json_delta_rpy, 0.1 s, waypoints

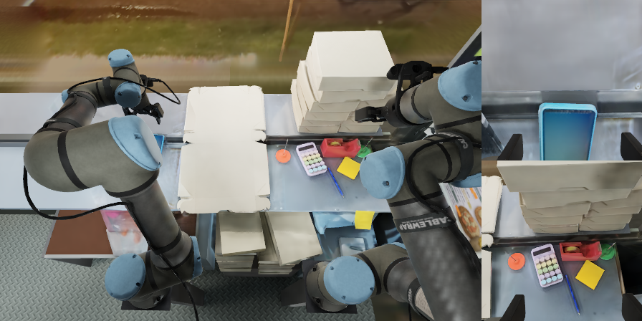R 372 -375 440, 51 -1 -86, -2 -100 0, 88. L 600 383 137, -4 0 -100, -2 -100 0, 88. Camera -84 -30 1004, 50 3 -87, 1 -100 -2

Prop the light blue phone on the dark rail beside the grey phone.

{"done": true}
